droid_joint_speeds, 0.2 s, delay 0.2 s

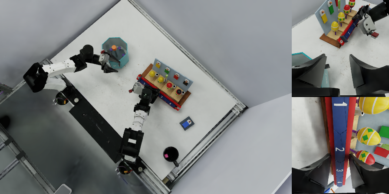R joints 31 101 53 3 5 -73, 405 -117 71, 66 30 -69, 70 9 71, 40. L joints -6 71 32 25 46 10, 328 150 184, 58 -79 -19, -81 -59 0, 57. Camera 116 -321 1487, 15 16 -98, 72 -70 0

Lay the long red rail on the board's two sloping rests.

[0.00, 0.00, 0.00, 0.00, 0.00, 0.00, 1.00, 0.00, 0.00, 0.00, 0.00, 0.00, 0.00, 0.35]
